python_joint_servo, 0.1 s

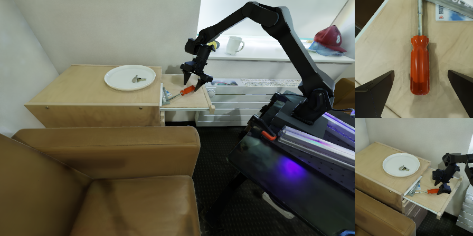R joints 1 145 109 -54 -25 -84, 467 84 36, -1 42 -91, 100 -7 -5, 77. Camera 82 576 421, 48 -51 -71, -69 -72 5
arm.servo_j([0.025, 2.538, 1.900, -0.938, -0.438, -1.470])
arm.gripper.move(0.077)

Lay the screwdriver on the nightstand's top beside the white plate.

arm.servo_j([0.037, 2.554, 1.888, -0.905, -0.438, -1.455])
arm.gripper.move(0.063)
